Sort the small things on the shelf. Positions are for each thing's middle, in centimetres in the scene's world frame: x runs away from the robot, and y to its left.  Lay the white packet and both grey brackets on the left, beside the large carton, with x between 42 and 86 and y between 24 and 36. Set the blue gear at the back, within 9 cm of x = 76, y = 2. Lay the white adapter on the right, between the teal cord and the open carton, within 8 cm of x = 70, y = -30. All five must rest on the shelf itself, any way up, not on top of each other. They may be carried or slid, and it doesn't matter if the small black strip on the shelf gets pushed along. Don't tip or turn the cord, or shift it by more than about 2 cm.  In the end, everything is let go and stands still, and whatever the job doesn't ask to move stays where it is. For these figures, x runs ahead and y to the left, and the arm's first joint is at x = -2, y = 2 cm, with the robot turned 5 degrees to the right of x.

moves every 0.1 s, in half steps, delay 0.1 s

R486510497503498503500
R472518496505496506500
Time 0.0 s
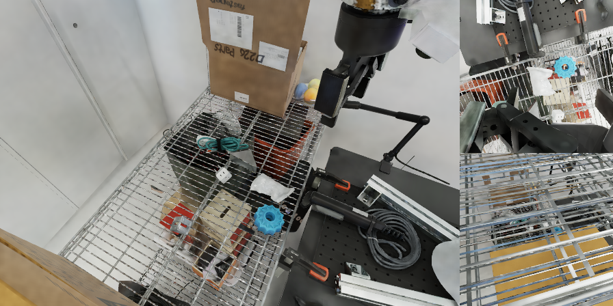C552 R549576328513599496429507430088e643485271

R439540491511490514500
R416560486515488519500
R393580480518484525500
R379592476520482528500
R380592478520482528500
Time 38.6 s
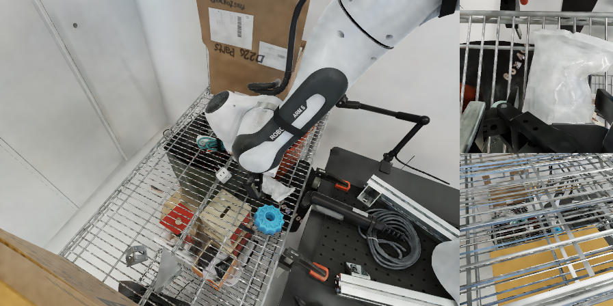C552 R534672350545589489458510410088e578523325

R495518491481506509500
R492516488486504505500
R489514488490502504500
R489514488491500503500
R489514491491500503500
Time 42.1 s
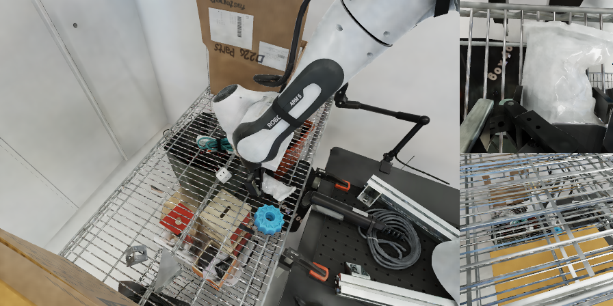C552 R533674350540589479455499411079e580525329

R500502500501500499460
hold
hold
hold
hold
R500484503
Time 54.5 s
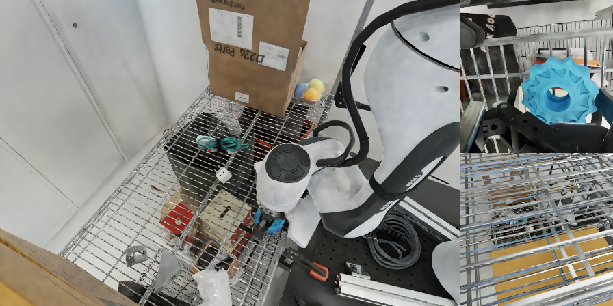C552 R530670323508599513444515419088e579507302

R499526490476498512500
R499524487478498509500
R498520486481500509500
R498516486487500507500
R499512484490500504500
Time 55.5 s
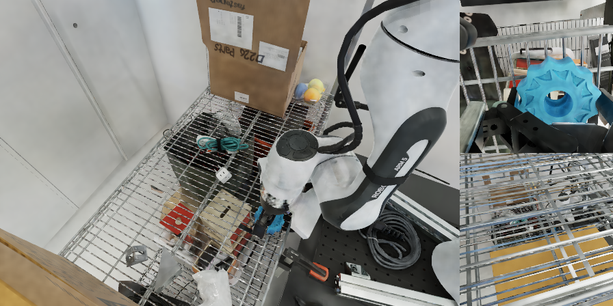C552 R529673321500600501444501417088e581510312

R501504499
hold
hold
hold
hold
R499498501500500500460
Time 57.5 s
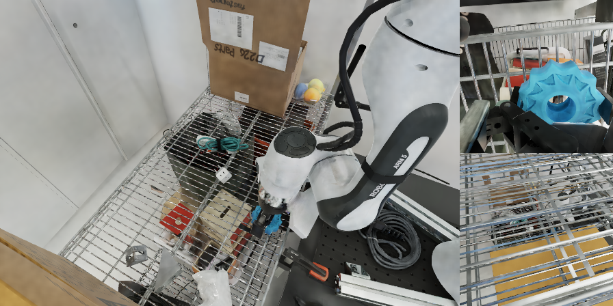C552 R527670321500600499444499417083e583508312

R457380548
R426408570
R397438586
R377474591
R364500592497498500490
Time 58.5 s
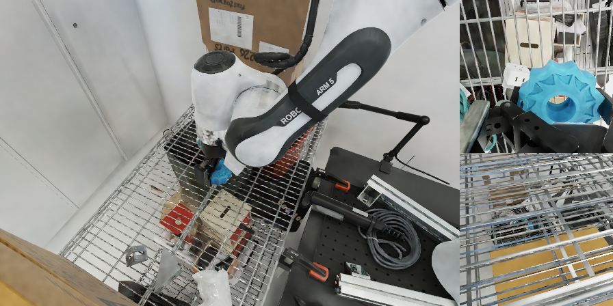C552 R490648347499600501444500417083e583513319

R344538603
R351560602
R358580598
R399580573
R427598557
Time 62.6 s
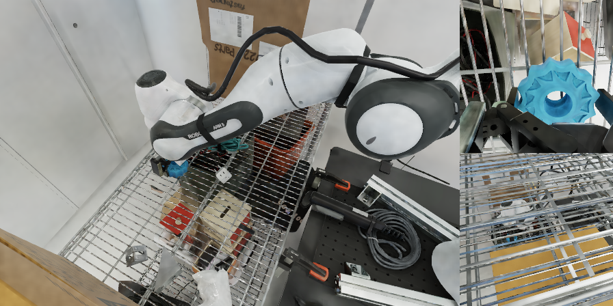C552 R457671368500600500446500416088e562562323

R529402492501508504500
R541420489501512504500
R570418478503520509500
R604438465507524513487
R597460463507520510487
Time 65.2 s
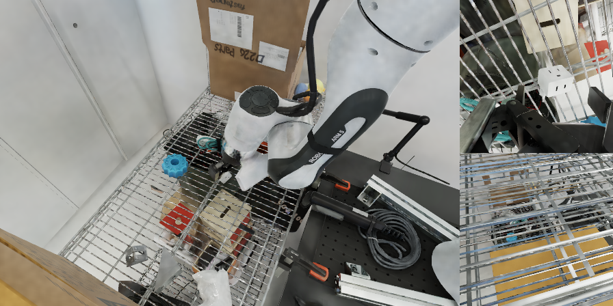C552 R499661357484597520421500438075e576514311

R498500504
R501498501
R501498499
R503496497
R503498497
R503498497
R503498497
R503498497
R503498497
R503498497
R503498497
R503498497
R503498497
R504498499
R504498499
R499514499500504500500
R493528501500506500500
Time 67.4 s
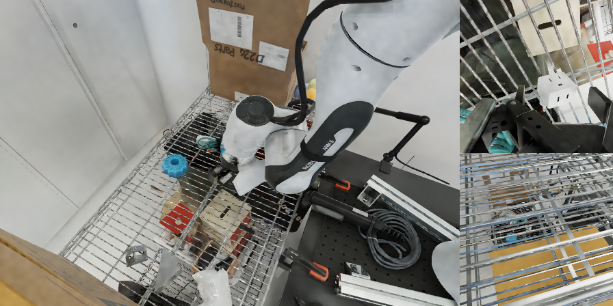C552 R499667357485597520420500440075e573518312

R477532516
R480524514
R481518512
R484514509
R484512509
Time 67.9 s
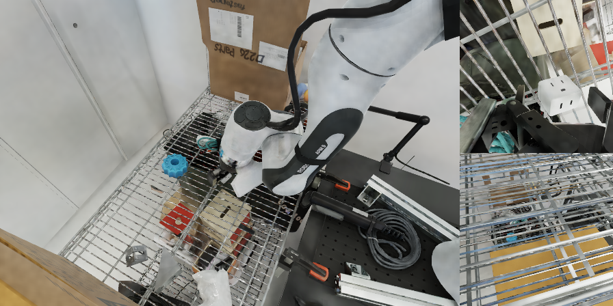C552 R498670358485597520420500440075e571521313

R487512510
R487512510
R488512508
R491510505
R494506503
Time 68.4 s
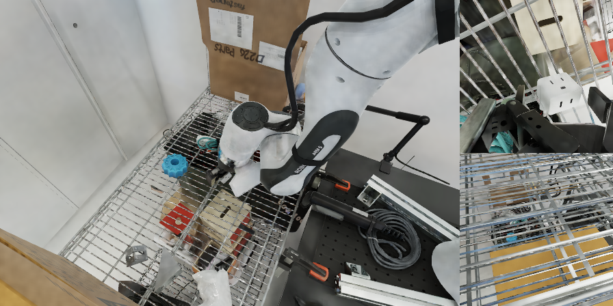C552 R497671359485597521420500441075e570523313

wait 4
R504498499
R503498497
R503498497
R503498497
R504498499
R504498499
R504498499
R503498497
R503498497
R503498497
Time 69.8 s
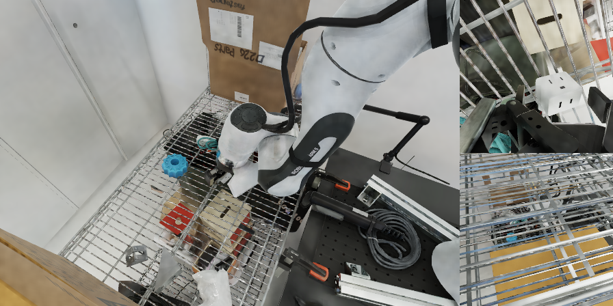C552 R496672360485597521420500441075e569524313

R503498497
R503498497
R503498497500500500460
R501498499500500500460
R503496500500500500460
R501496501500502500460
R501496501500500500460
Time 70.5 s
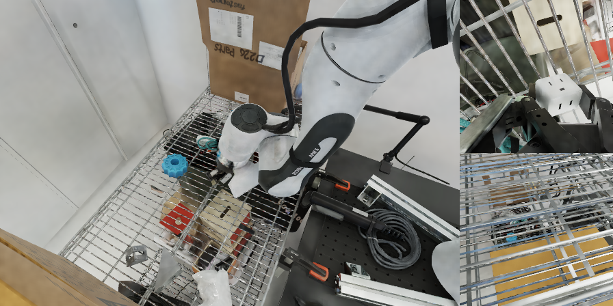C552 R496672359485597521420500441049e569524313

R500498500500500500460
R500498500500500500460
R500500500500500500460
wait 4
R500484500
R500466500
R500432503
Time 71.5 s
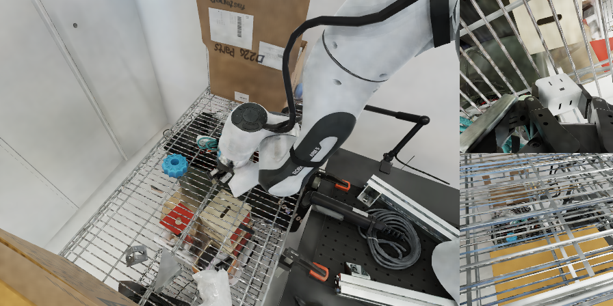C552 R496671360484596521420500441046e570522313

R504404504499504499490
R509390541499526496490
R515388577496546496490
R516416617497560497490
R513448642497568497490
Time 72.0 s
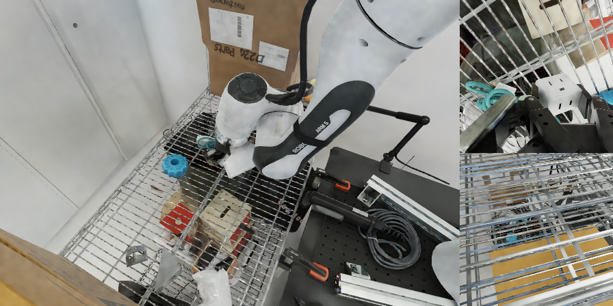C552 R496654367486596524413500451046e576514311

R505480660499572499490
R498502670499574499490
R489520675499574499490
R483532678499574499490
R480554675499574499490
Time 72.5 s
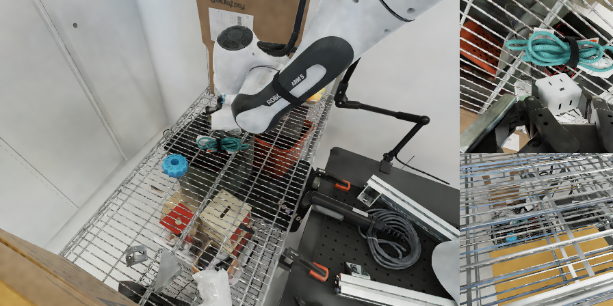C552 R501646395498597526400500494046e577517317

R478572672500574500490
R475598634501562499490
R474618598501548499490
R474618557501530499490
R476606533501518499490
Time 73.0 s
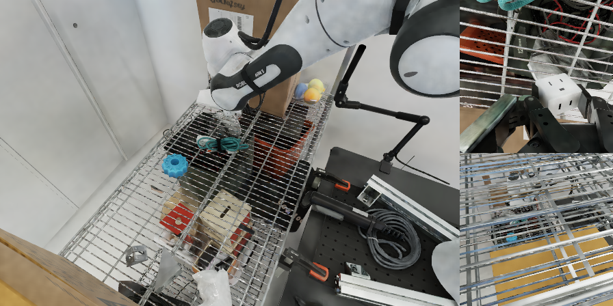C552 R502656419508597524405500531046e570537327

R480580522501512499490
R485558517500508500490
R488542514500508500490
R493534513499506499490
R495530510499506499490
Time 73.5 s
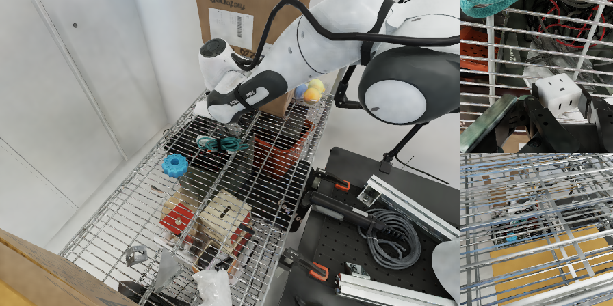C552 R499668421508597525406499535046e568549329

R497528508499506499490
R498524507499506499490
R498522507499506499490
R500520506499506499490
R500520506499506499490
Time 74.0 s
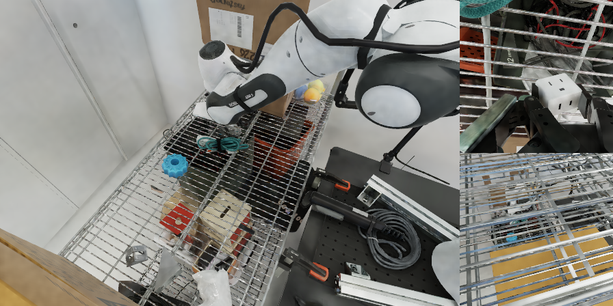C552 R499669421508597525406499535046e568551330

R500520506499506499490
R498516507
R496510507
R493502504
R493498501
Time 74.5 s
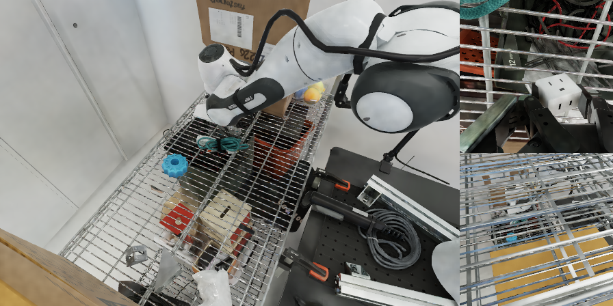C552 R499672422510597524407500537046e567554330

R496496498
R497496497
R500498497
R503500497
R503500497
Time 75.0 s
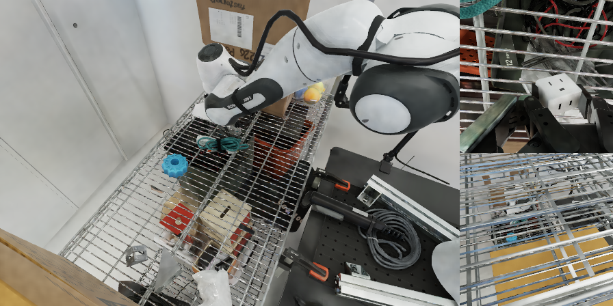C552 R498671423509597524407500537046e567555331

R503498497
R503498497
R503498497
R503498497
R503498497
R503498497
R503498497
R503498497
R503498497
R503498497
R503498497
R501496499
R501496499
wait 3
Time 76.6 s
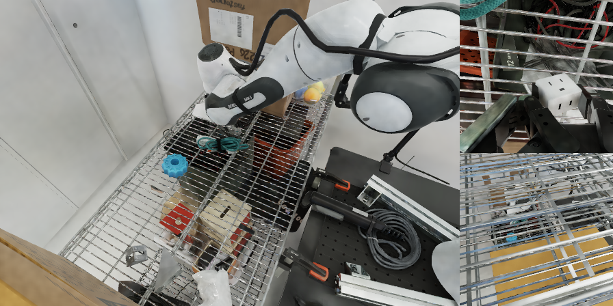C552 R499671422510597524407500537046e568554331

hold
hold
hold
R499500501500500500527
R499500501500500500527
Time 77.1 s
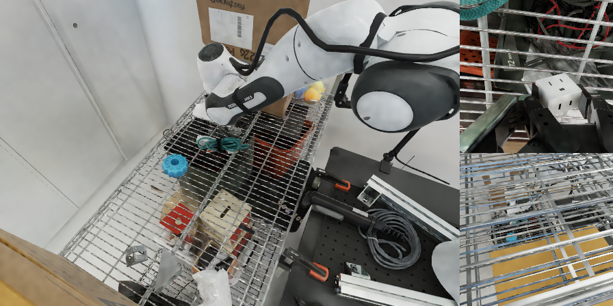C552 R499671422510597524407500537046e568554331

R499500501500500500527
R499500501500500500520
R499500501500500500511
hold
hold
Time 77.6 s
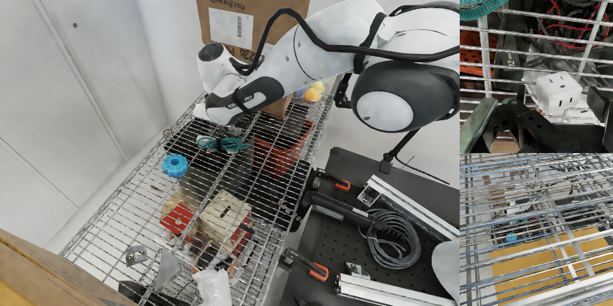C552 R499671422510597524407500537073e568554331

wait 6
R496486498
R496472496
R493442487
R495418477
R501400469499502499515
R507392463499502496515
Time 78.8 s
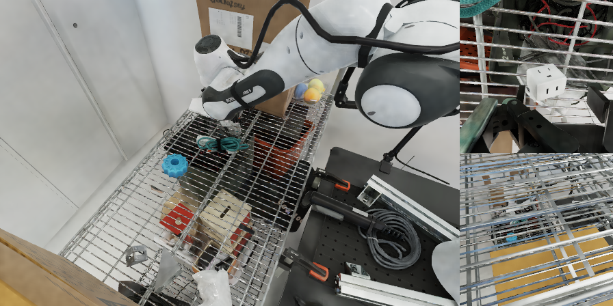C552 R495664422508597525407498537075e568550329

R514400462499502496512
R518410464
R521430470
R522444474497502494500
R522460479
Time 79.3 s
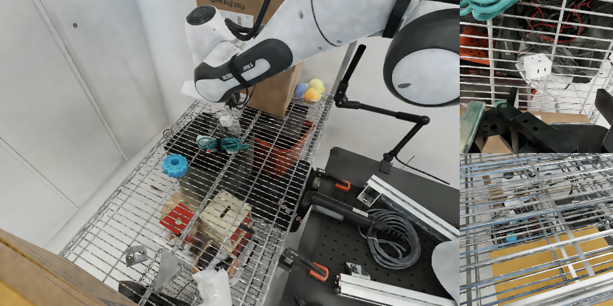C552 R493646417507597524407498536088e569537325

R522472485
R520484489
R520494492
R519498493
R517500495
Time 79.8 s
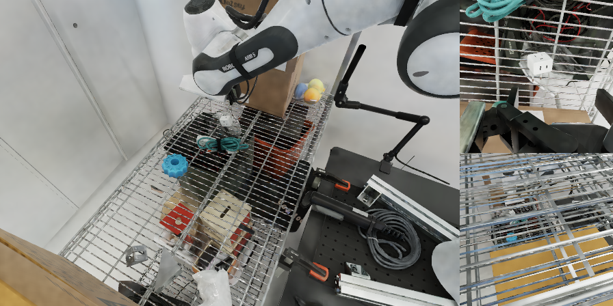C552 R493641415508597523407499537088e570533324

R517498495
R516498496
R514496498
R510496499
R506498497
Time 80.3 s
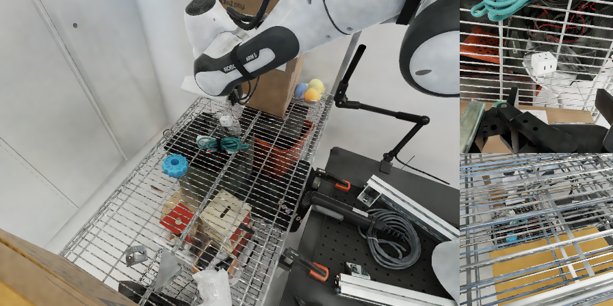C552 R495641415509597523407500537088e570532323

hold
hold
hold
hold
hold
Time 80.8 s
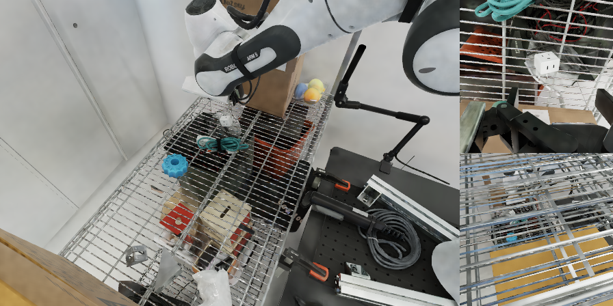C552 R496641414510597523407501537088e570532323

hold
hold
hold
hold
hold
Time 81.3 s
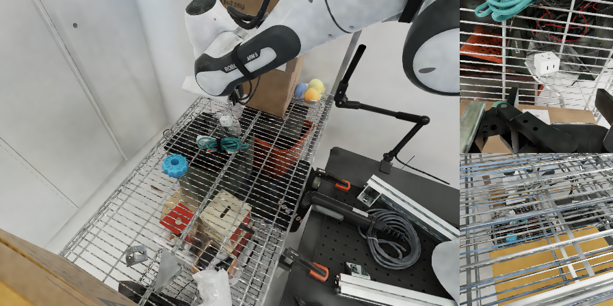C552 R496641414510597523407501537088e570532323

hold
hold
hold
hold
hold
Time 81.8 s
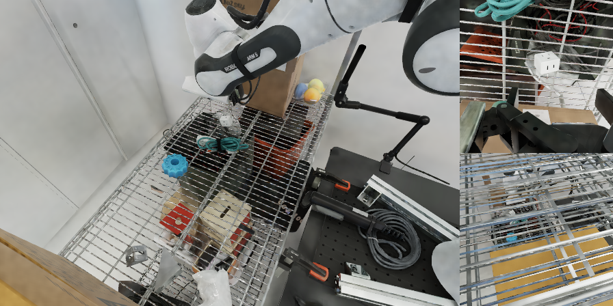C552 R496641414510597523407501537088e570532323

hold
hold
hold
hold
hold
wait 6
done
